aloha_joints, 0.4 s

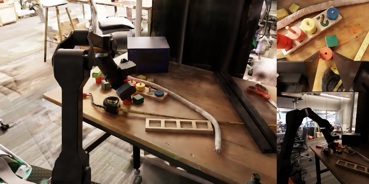R joints 20 112 88 -51 22 54, 421 84 27, 36 -28 -89, -60 -80 1, 33. Camera -299 -334 519, 77 40 -50, 46 -89 0
[0.351, 1.952, 1.534, -0.895, 0.392, 0.942, 0.38]

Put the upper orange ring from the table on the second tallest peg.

[0.359, 1.946, 1.542, -0.914, 0.394, 0.954, 0.30]
